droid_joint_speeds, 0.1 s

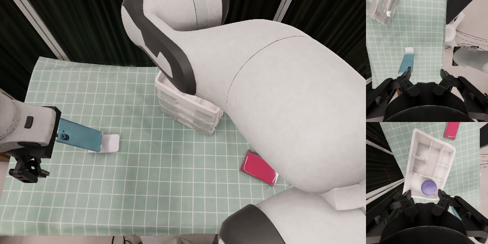R joints 13 16 4 -99 -2 116 78, 611 -60 289, 1 -1 -100, -97 26 -1, 76. L joints -1 -41 0 -155 0 111 45, 320 245 310, -3 0 -100, -100 1 3, 85. Camera 175 -64 878, 37 0 -93, 1 -100 0

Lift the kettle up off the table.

[-0.31, -0.34, -0.15, -0.46, 0.24, 0.14, -0.86, 0.00, 0.00, 0.00, 0.00, 0.00, 0.00, 0.00, 0.00, 0.00]
